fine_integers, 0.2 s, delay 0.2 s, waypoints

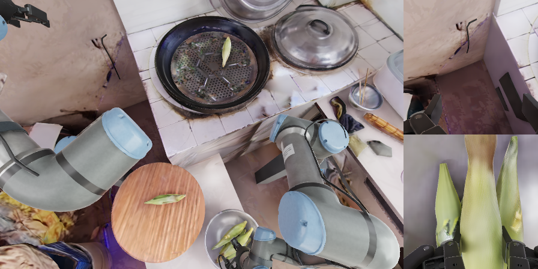R -389 -138 87, 21 12 -97, 83 50 25, 42. L 373 525 748, 50 0 -87, -3 -100 -2, 88. Camera -230 20 1221, 36 -2 -93, -7 -100 0
-38905,-13772,8696,14704,26136,3227,4197,37336,52499,74771,-30224,503,-8054,8758

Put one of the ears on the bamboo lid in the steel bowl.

-38904,-13773,8353,14866,26097,3123,4929,37337,52499,74773,-30224,502,-8054,8760
